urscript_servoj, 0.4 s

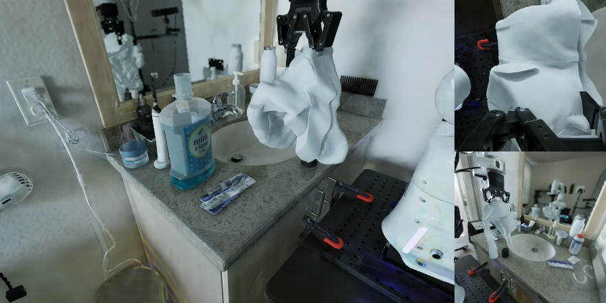R joints -13 -48 16 -148 12 101 99, 306 45 279, -2 1 -100, 97 -24 -2, 56. Camera 52 532 371, 61 -62 -50, -72 -69 -3
servoj([-0.2276, -0.8326, 0.2861, -2.5915, 0.2121, 1.7607, 1.7207])
rq_move(91)

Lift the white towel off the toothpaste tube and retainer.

servoj([-0.1955, -0.8441, 0.3862, -2.7107, 0.2890, 1.8896, 1.8069])
rq_move(208)
